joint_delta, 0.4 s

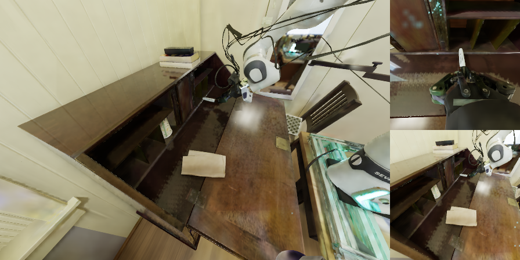R joints -53 32 26 -117 128 159 20, 608 -279 46, 80 1 -60, 2 -100 1, 19. Camera 413 412 454, 35 -64 -69, -90 -44 -5

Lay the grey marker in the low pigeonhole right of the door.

R549594503646427568580481
